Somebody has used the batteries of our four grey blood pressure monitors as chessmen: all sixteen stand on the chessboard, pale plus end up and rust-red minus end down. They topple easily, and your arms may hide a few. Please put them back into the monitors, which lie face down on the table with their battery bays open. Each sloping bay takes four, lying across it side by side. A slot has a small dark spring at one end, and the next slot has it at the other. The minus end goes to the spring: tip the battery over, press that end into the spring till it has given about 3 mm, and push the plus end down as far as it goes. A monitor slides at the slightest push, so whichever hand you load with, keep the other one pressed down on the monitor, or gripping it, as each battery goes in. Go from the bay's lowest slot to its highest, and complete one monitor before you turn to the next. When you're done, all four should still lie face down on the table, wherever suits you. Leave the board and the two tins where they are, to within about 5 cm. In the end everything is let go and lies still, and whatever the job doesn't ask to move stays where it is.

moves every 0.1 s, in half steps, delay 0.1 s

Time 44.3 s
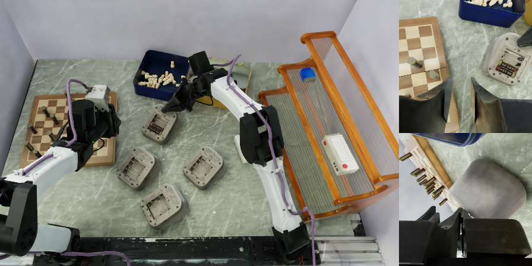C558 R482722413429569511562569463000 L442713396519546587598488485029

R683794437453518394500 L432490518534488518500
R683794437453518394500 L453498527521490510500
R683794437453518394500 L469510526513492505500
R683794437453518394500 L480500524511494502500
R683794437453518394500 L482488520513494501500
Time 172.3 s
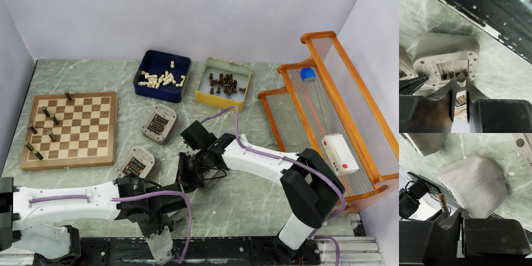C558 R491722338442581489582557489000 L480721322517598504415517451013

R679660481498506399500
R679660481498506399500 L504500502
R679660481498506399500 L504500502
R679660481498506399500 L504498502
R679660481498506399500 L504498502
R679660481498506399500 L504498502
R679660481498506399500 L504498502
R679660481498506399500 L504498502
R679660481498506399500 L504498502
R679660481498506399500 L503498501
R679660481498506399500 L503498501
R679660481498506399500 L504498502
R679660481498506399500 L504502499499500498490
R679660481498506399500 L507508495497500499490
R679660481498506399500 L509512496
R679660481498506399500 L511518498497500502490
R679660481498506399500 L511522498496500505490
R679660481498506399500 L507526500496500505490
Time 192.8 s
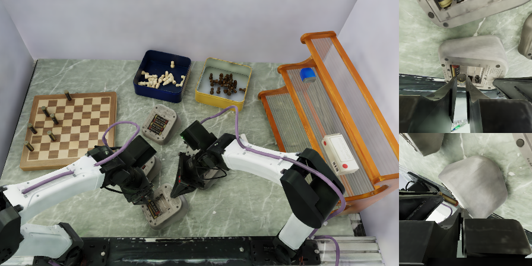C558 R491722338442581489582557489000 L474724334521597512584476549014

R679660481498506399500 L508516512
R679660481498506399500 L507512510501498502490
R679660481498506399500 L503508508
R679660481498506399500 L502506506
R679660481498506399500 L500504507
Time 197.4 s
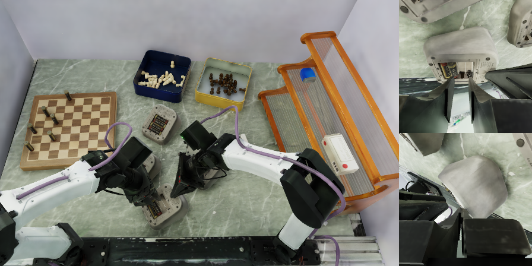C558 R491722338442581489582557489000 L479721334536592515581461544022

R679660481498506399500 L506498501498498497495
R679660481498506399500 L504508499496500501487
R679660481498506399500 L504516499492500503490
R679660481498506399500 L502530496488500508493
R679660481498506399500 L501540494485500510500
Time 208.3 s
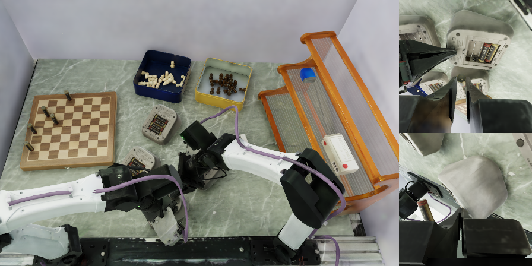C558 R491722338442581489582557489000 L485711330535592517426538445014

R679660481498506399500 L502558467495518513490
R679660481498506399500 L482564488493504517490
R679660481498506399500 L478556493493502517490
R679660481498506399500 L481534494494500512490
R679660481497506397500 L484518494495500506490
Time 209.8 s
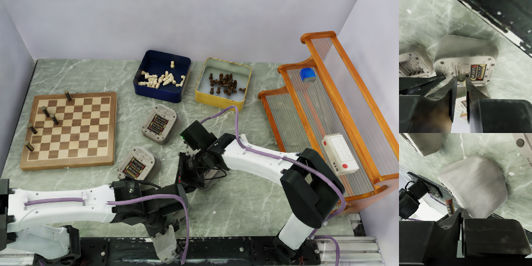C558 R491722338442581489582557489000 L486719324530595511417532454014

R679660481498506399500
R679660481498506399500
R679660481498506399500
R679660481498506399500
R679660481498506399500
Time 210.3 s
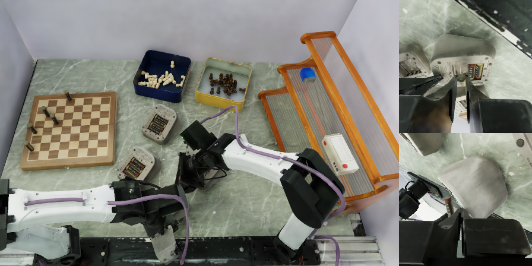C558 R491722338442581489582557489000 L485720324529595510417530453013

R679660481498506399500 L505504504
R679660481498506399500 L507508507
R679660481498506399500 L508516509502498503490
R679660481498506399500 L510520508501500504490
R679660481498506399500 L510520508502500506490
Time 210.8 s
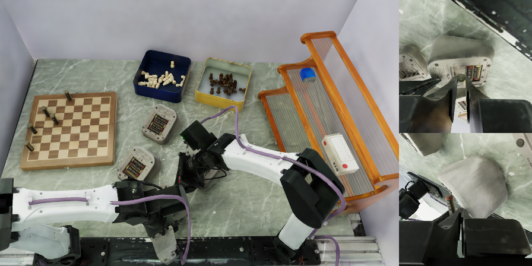C558 R491722338442581489582557489000 L485722324526596510416527453013

R679660481498506399500 L511518509
R679660481498506399500 L513512508503500501490
R679660481498506399500 L509512506503500501490
R679660481498506399500 L506508505
R679660481498506399500 L503504505
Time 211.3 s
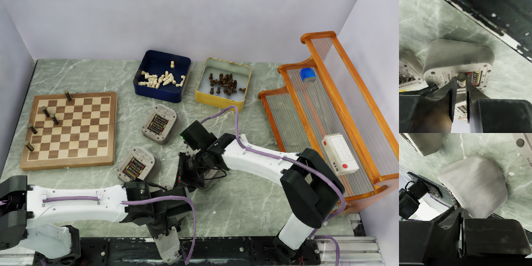C558 R491722338442581489582557489000 L486725324522597510415524453014

R679660481497506397500 L502502503
R679660481498506399500
R679660481498506399500
R679660481498506399500
R679660481498506399500
R679660481498506399500
R679660481498506399500
R679660481498506399500
R679660481498506399500
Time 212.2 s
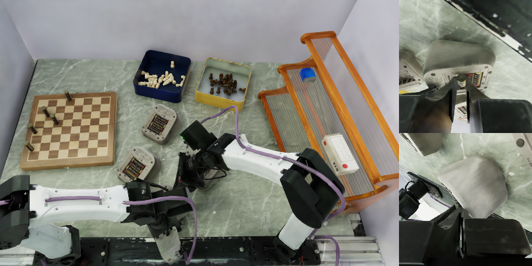C558 R491722338442581489582557489000 L486726324522597510415524453014

R679660481498506399500 L499502503499502491490
R679660481498506399500 L498504504497502482490
R679660481498506399500 L490506507498500487490
R679660481498506399500 L484510511499498496490
R679660481497506397500 L470512520506494508490
R679660481498506399500 L454514529513490518490
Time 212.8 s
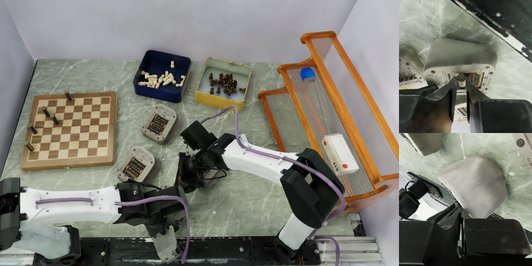C558 R491722338442581489582557489000 L485726325529595511417530453014

R679660481498506399500 L452520529516488523490
R679660481497506397500 L448524531522486528490
R679660481498506399500 L459528521522486528490
R679660481498506399500 L466532514524486527490
R679660481498506399500 L466528514519486524490
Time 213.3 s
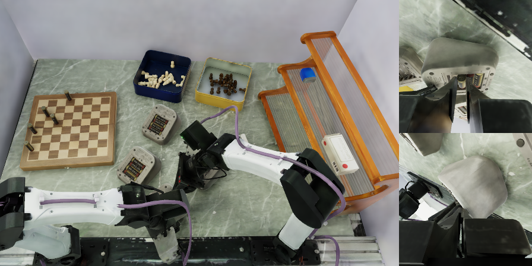C558 R491722338442581489582557489000 L485727326526595516417530454014

R679660481498506399500 L466518514513488518490
R679660481497506397500 L463516513507490517490
R679660481498506399500 L462516512505492518490
R679660481498506399500 L462516512505492518490
R679660481498506399500 L462516512505492518490
R679660481497506397500 L462516512505492518490
R679660481498506399500 L462516512505492518490
R679660481498506399500 L481506508503496508490
R679660481498506399500 L501494504501500497490
R679660481497506397500 L499496503501500497514
R679660481498506399500 L498496504500500500509
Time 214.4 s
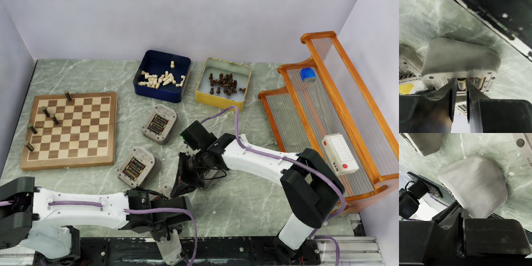C558 R491722338442581489582557489000 L486728326524595521417531453014

R679660481498506399500 L498496504500500500508
R679658481498506399500 L489498502
R679660481498506399500 L491500501
R679660481498506399500 L491500501
R679660481498506399500 L495462506503500486500
R679660481498506399500 L499424513505500472500
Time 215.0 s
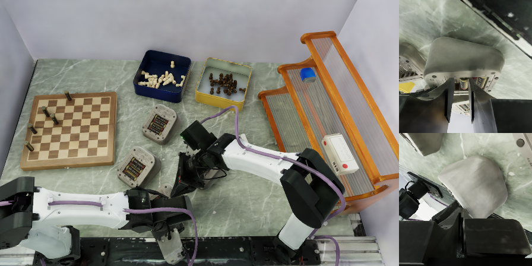C558 R491722338442581489582557489000 L487728327525594522418533453022

R679660481498506399500 L501422512507502471500
R679660481498506399500 L509436506505502475500
R679660481498506399500 L509476499500504490495
R679660481498506399500 L508500497497504499495
R679660481498506399500 L508510497498504504487
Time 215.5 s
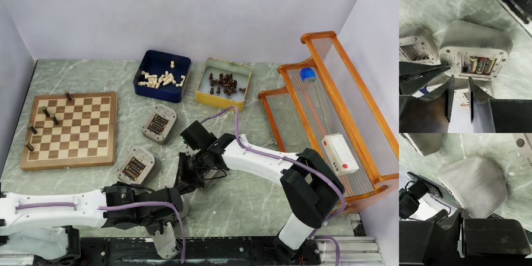C558 R491722338442581489582557489000 L485718329535590526423544453018

R679660481498506399500 L508516497497502507490
R679660481498506399500 L506532498496502512493
R679660481498506399500 L505542497494502516500
R679660481498506399500 L502544496495502518500
R679660481498506399500 L502542496494502516500
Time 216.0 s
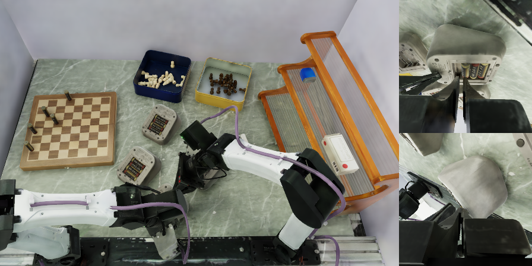C558 R491722338442581489582557489000 L484724329527593523419535452006

R679660481498506399500 L513534491492504506500
R679660481497506397500 L525532483489506498500
R679660481498506399500 L525528483488506496500
R679658481498506399500 L525526483488506496500
R679660481498506399500 L526526485489506495500
R679660481497506397500 L526524485489506495500
R679658481498506399500 L526524485489506495500
R679660481498506399500 L526524485489506495500
R679660481498506399500 L526524485489506495500
R679660481498506399500 L526524485489506495500
R679660481498506399500 L502494489494500499500
R679660481498506399500 L480466492498496504500
R679660481498506399500 L477426501497472485500
R679660481498506399500 L477384513498448465500
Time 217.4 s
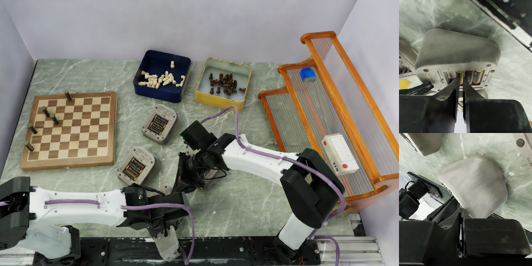C558 R491722338442581489582557489000 L482727328520595522417529451006

R679660481498506399500 L492374552501418441524
R679658481498506399500 L499388586502400428524
R679660481498506399500 L488428603499392428518
R679660481498506399500 L483450606499394428500
R679660481498506399500 L488452603505400419500
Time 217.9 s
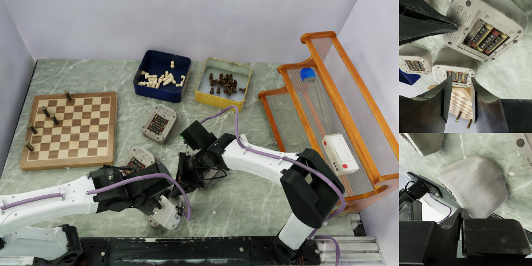C558 R491722338442581489582557489000 L475712340531589534461545419029

R679660481498506399500 L486454602508404417500
R679660481498506399500 L483452602512408412500
R679660481498506399500 L483446606514410408500
R679660481497506397500 L480442609519414401500
R679660481498506399500 L479436610523418396500
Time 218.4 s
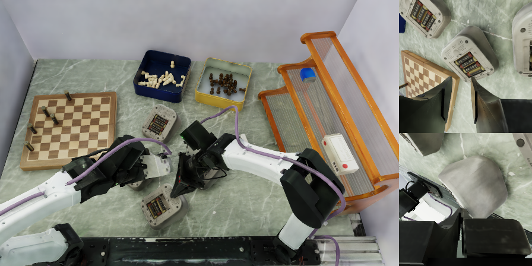C558 R491722338442581489582557489000 L463709357534574558534548419029

R679660481498506399500 L472426611531424394500
R679660481498506399500 L466416616537428392500
R679660481498506399500 L448412618545432396500
R679660481498506399500 L431412618551436402500
R679658481498506399500 L398444609544436426500
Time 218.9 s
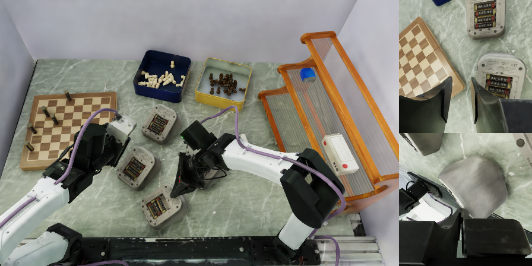C558 R491722338442581489582557489000 L448707374526550582588523458029

R679660481498506399500 L370472600534438447500
R679660481498506399500 L357478599526444467500
R679660481498506399500 L352474600524448481500
R679660481498506399500 L356460594526454489500
R679660481498506399500 L353440597530458494500
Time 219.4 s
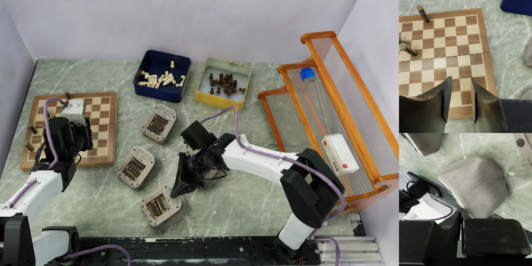C558 R491722338442581489582557489000 L416716388494546589600503506029

R679660481498506399500 L357416596539462500500
R679660481498506399500 L364406592544466504500
R679660481498506399500 L403436574537478504500
R679660481498506399500 L433468561527486503500
R679660481498506399500 L466482550521494502500
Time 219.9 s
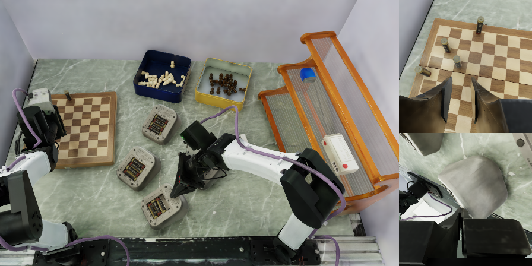C558 R491722338442581489582557489000 L393718397473542587596502529029

R679660481498506399500 L483482546518500502500
R679658481498506399500 L489460544522500504500
R679660481498506399500 L490446541525500505500
R679660481498506399500 L491440540525500505500
R679660481498506399500 L491440540525500505500
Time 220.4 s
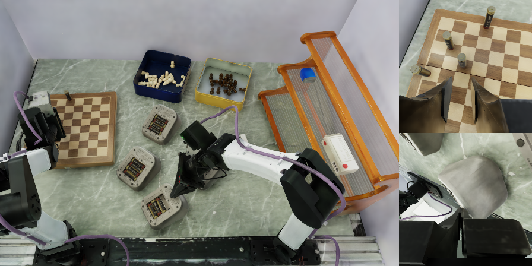C558 R491722338442581489582557489000 L392723398473545585596502529029

R679660481498506399500 L492440537525500505500
R679660481498506399500 L492440537525500505500
R679660481498506399500 L492444535522500504500
R679658481498506399500 L493454529519502504500
R679660481498506399500 L496470519511502502500
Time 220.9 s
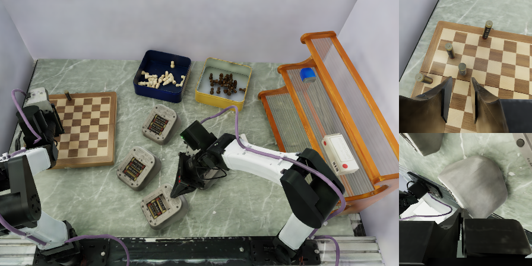C558 R491722338442581489582557489000 L391718401472539588595501530029

R679660481498506399500 L500488507
R679660481498506399500
R679660481498506399500 L502506499
R679660481497506397500 L501506497
R679660481497506397500 L501506497
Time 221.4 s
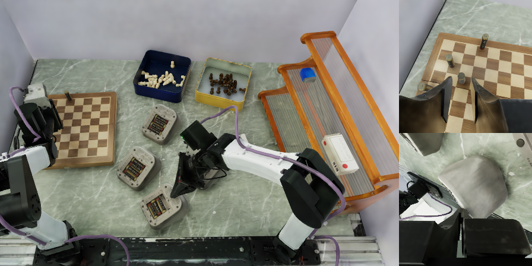C558 R491722338442581489582557489000 L390715403473535590596500529029

R679658481498506399500 L501506497
R679660481498506399500 L501506497
R679660481498506399500 L501506497
R679660481498506399500 L501506497
R679660481498506399500 L501506497
R679660481498506399500 L501506497
R679660481498506399500 L501504497
R679660481498506399500 L501504497
R679660481498506399500 L501504497
R679660481498506399500 L501504497
R679660481498506399500
R679658481498506399500
R679660481498506399500
R679660481498506399500
R679660481498506399500
R679660481498506399500 L496506505503500501500
R679660481498506399500 L495512511
R679660481498506399500 L494524516
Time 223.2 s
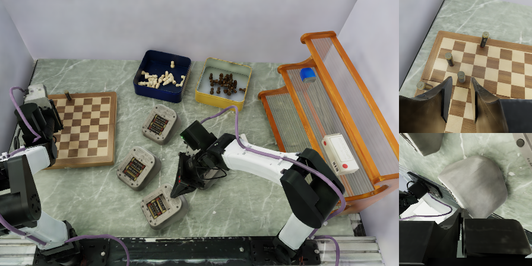C558 R491722338442581489582557489000 L391716403473536589596500529029

R679660481498506399500 L495526521
R679660481498506399500 L494516519507500503500
R679660481497506397500 L495504518509500503500
R679660481497506397500 L497490514509500503500
R679660481498506399500 L498484511509500503500
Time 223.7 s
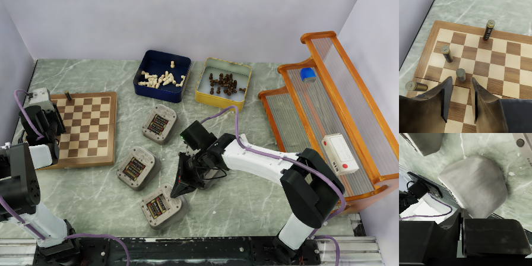C558 R491722338442581489582557489000 L390724404473540588596500529029

R679658481498506399500 L498484508509500503500
R679660481498506399500 L498484508509500503500
R679660481498506399500 L498484508509500503500
R679660481498506399500 L499488506507500503500
R679660481498506399500 L499490506
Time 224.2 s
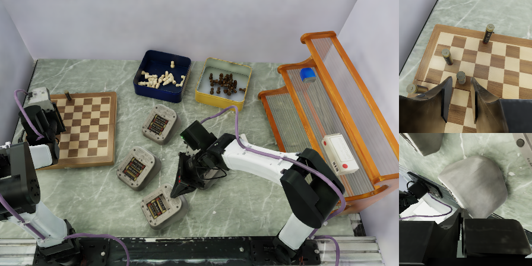C558 R491722338442581489582557489000 L390723405473537589596500529029

R679660481498506399500 L501496502
R679660481498506399500
R679660481498506399500
R679660481498506399500 L502504499
R679660481497506397500 L501506497
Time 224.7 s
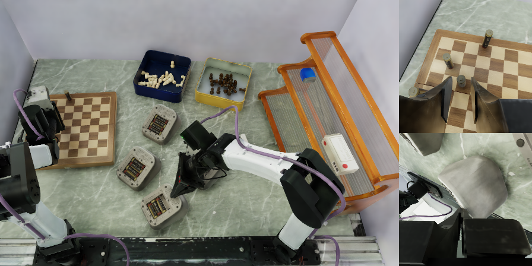C558 R491722338442581489582557489000 L389721406473535590596500529029

R679660481497506397500 L501506497
R679660481498506399500 L502506496
R679660481498506399500 L501504497
R679660481498506399500 L501504497
R679660481498506399500 L501504497
R679660481497506397500 L501504497
R679660481498506399500 L501506497
R679658481498506399500 L501504497
R679660481498506399500 L502504499
R679660481498506399500 L502504499
R679660481498506399500 L501504497
R679660481498506399500 L501504497
R679660481498506399500 L501504497
R679660481498506399500 L501504497499500498471
R679660481498506399500 L501504497500500500471
R679660481498506399500 L501504497500500500481
R679660481498506399500 L502504499500500500488
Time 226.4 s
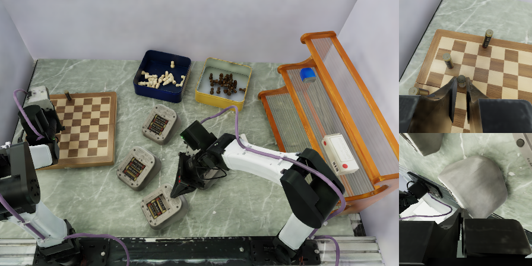C558 R491722338442581489582557489000 L389721406473535590596500529013

R679660481498506399500 L502504499499500498488
R679660481498506399500 L502504499499500498487
R679660481498506399500 L502496492493500497490
R679660481498506399500 L505490487488500494490
R679660481498506399500 L520456479482498481490
R679660481498506399500 L535422473479496466490
R679660481498506399500 L589420470475498447490
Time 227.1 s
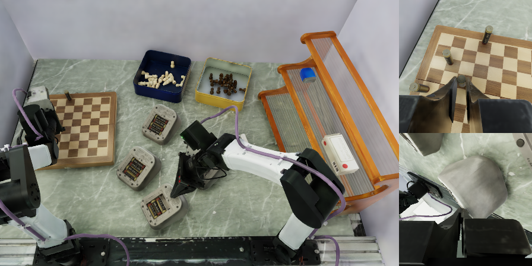C558 R491722338442581489582557489000 L390720403473540588595498530013

R679660481498506399500 L634426468476500434490
R679660481498506399500 L675460457470504426490
R679660481498506399500 L687486444463502421490
R679658481498506399500 L674490431458496422490
R679658481498506399500 L666480427458488425490
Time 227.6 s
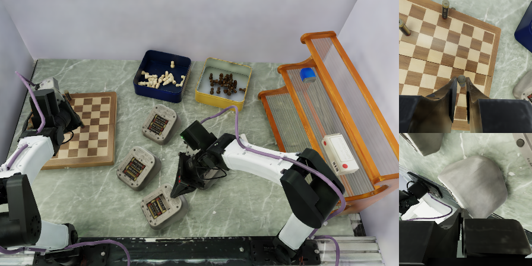C558 R491722338442581489582557489000 L415713397493561579591471531013

R679660481498506399500 L657466421458484432490
R679660481498506399500 L652462414454480437490
R679660481498506399500 L643462404452478445490
R679660481498506399500 L635464397450478452490
R679660481498506399500 L625466385452480463490
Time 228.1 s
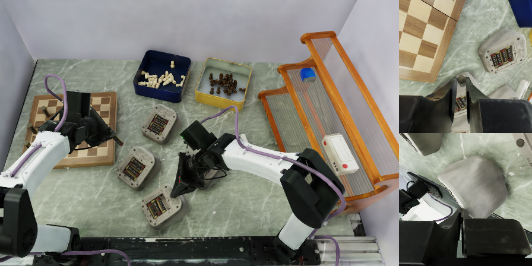C558 R491722338442581489582557489000 L444714382514581557575453547014

R679660481498506399500 L616466379452484470490
R679660481498506399500 L606466371461494478490
R679660481498506399500 L597464370467502484490
R679660481498506399500 L588464374479514488490
R679660481498506399500 L580468379489526488490
